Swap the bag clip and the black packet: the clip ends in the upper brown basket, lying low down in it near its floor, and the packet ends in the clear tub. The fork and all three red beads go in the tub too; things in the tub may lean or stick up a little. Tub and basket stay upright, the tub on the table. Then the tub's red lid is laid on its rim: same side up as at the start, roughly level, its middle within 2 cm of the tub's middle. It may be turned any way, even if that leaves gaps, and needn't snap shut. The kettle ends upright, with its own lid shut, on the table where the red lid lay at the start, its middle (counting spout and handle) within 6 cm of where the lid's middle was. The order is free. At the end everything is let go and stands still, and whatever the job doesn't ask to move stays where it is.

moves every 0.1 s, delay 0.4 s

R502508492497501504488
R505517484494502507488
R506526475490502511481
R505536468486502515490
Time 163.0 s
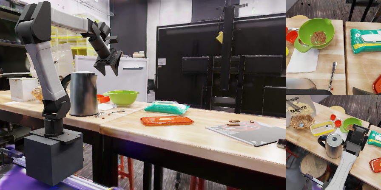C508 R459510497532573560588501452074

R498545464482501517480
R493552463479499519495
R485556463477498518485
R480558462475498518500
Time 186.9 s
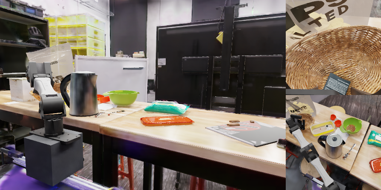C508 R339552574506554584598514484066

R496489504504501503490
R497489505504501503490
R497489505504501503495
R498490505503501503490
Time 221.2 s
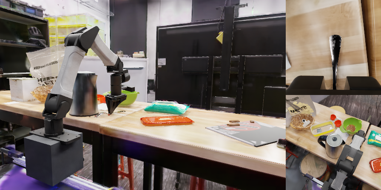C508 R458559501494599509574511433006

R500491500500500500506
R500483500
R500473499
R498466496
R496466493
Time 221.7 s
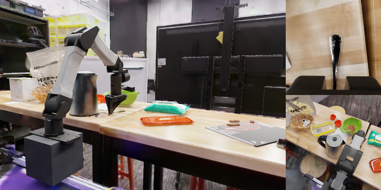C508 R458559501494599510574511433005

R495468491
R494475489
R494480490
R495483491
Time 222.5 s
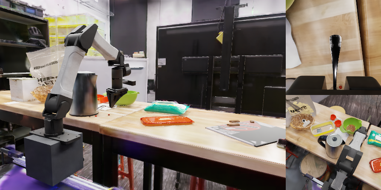C508 R459551503493599509573511433005

R499490498
R499496498
R499502499
R500503499
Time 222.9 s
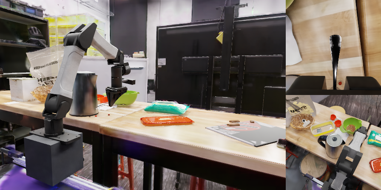C508 R459549502493599509573511433005

R500503500
R500503500
R500503500
R500503500
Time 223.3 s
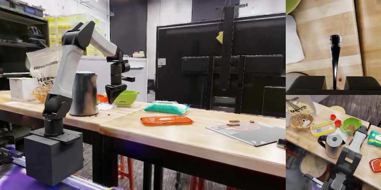C508 R458546502494599510574511433005

R500503500
R500503500
R500503500
R500503500
R505496509502501500500
R511490518504502500500
R517483528506504499500
R520481532507505500500
R516482531506506501500
R513484529505506503500
R507486530505507504500
R502487531505508505500
R492490533505508506500
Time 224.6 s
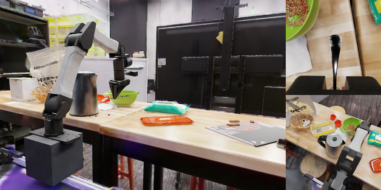C508 R464539511498598518573514433005

R485491534505509507500
R475494534504508508500
R469496534504508508500
R466498532503509508500
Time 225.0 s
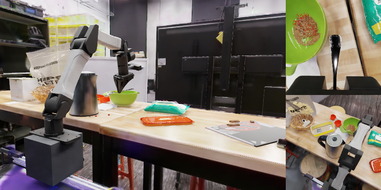C508 R468533522501596527568519429005

R466500529503510508500
R465501527503510508500
R464502526503510508500
R464502526504510507500
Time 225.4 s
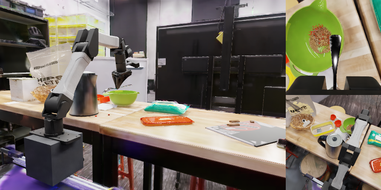C508 R460529535500594534562527426005

R464502526504510506500
R465503526505510505500
R465503526505510505500
R466505526505510504500
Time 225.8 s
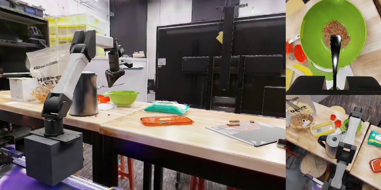C508 R450528541496593536555532423005

R466506524504510504500
R465508523504510504500
R465509523504510504500
R465511523504510504500
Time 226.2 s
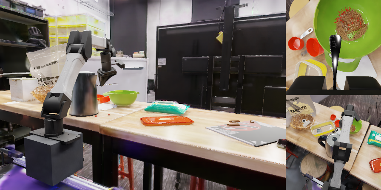C508 R436526547493592539548538421005

R465511523503510504500
R466513522503510504500
R465513522503510504500
R465509524504510504500
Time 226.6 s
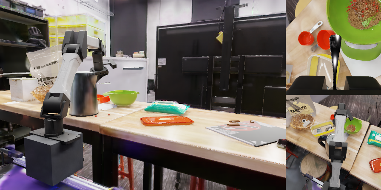C508 R423525552492590543541543420005

R465506525505510504500
R465507527505510504500
R465508526505509503500
R475518524501508502500
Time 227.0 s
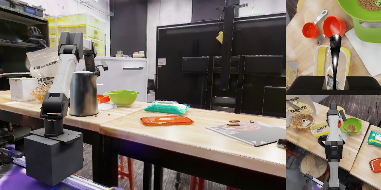C508 R409527556491589544534545417005

R484529520498507501500
R496536514495506499500
R503542506492505498500
R506539503494504498500
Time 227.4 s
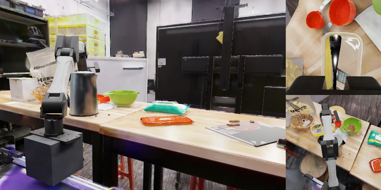C508 R395530562490588547527548416005

R506533502496503498500
R506523502498502499500
R505521505
R504520508
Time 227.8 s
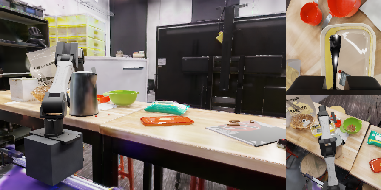C508 R392540565492590543524543413005

R504521508
R504515508
R504512509503502500500
R504512509503502500500
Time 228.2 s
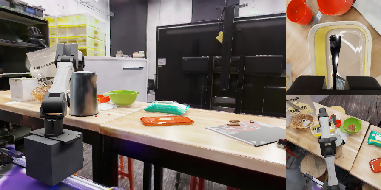C508 R393545564492592540524540412005

R504514508
R504515507
R504514507
R504510507
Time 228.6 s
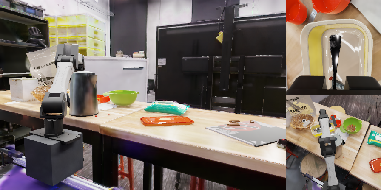C508 R393548564492592539524540412005

R504506508
R504506507502501499514
R504506506502501499512
R504506505501501499508
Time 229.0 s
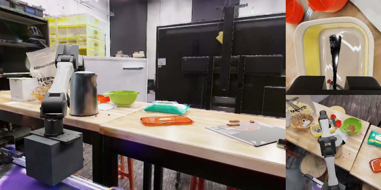C508 R393551564492592539524540411005

R504508502
R502508500
R501508498
R501507498
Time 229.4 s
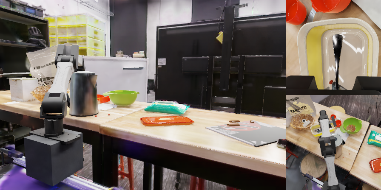C508 R393551565493591541524542412018

R501505498
R500502498
hold
R500498499
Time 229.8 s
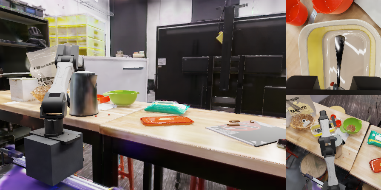C508 R393552566493590542524542413016

R500498499
R500498499
hold
R500498499
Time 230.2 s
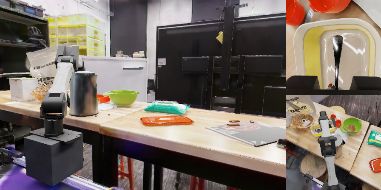C508 R393553566493591541524541412016

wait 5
R500485497
R500471495502500501500
R500453493503500501500
R499436492505500501500
R504423491506501502500
R504430495508501503500
R509434491506501503500
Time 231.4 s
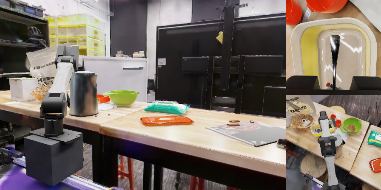C508 R393553564494592538524539411016

R522453486501503505500
R534467483498504507500
R543475480496505509500
R544477478495504510500
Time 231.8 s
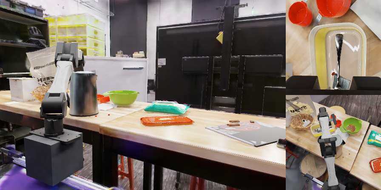C508 R393540562494591541523541412016

R538480477495503510500
R532482475495501510500
R529482474496500510505
R529481473496500510505
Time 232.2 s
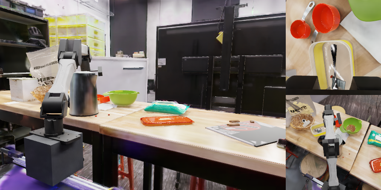C508 R406534560493592538515538409016

R530481472496501510505
R531482472496502509500
R530483470496502509500
R528483469496502509500
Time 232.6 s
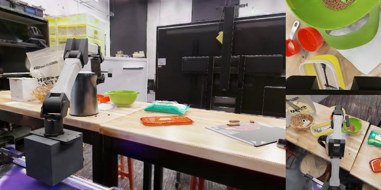C508 R420534554488594531505532405019

R527484467496503509500
R526484466497503508500
R523485463497504507500
R522485463498505507500
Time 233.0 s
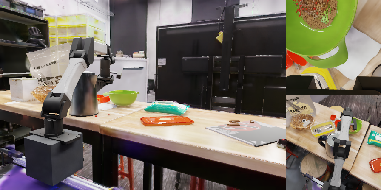C508 R433534548483595525495524403021

R519487463499506506500
R518488463500507505500
R515490462500508503500
R514491464502509502500
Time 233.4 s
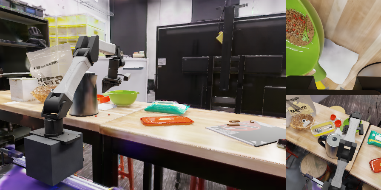C508 R445536536478596517484513402021

R511492467503511500500
R510493468504513498500
R506494470504515497500
R503495470503517495500
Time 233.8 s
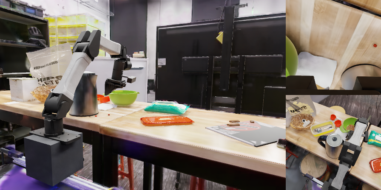C508 R451537523474596511474504404021

R499496470502518493500
R496497471502519492500
R494498471501519492500
R495499474501519492500
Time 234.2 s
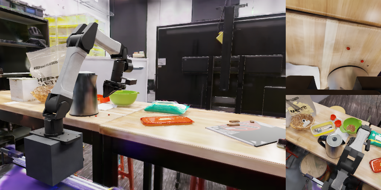C508 R451538509473596509461497408021

R500499484503515492500
R502505492503512493500
R502510497504509493500
R501513498504508494500
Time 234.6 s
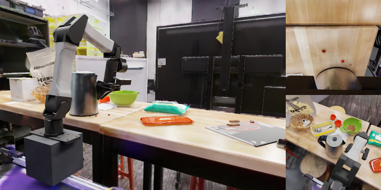C508 R447539496477597507446494416021

R501510499505506495500
R504507505506504495500
R505505509507502495500
R505505510507501495500
